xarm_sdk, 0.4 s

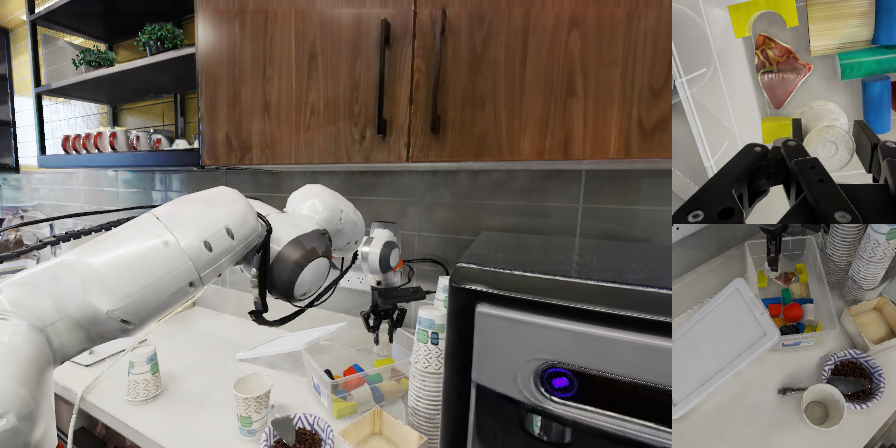R 793 -52 117, 4 -2 -100, -77 64 -5, 39. Camera -63 -418 548, 84 53 -11, 53 -85 2
arm.set_servo_cartesian([792.7, -51.6, 116.6, -177.4, 0.7, -129.8])
arm.set_gripper_position(375)

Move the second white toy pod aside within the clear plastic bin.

arm.set_servo_cartesian([693.1, -46.4, 154.2, -178.3, 1.3, -136.8])
arm.set_gripper_position(0)
